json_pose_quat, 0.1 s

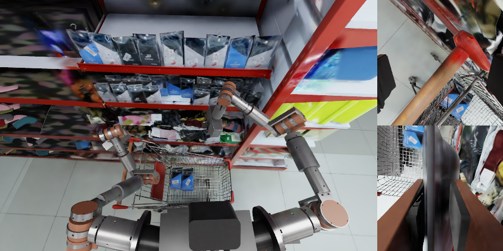R 458 -79 684, 2 11 -99, 100 7 3, 15. L 472 457 530, 30 3 -95, 60 -78 17, 72. Camera 25 55 1538, 48 -2 -88, -4 -100 0
{"right": {"position": [0.458, -0.079, 0.684], "rotation": [0.028, -0.679, -0.732, -0.048], "gripper": 0.015}, "left": {"position": [0.472, 0.457, 0.530], "rotation": [0.038, 0.932, 0.330, 0.146], "gripper": 0.072}}

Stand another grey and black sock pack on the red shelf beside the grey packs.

{"right": {"position": [0.519, -0.144, 0.761], "rotation": [-0.067, -0.686, -0.706, -0.164], "gripper": 0.000}, "left": {"position": [0.471, 0.457, 0.530], "rotation": [0.037, 0.932, 0.330, 0.146]}}
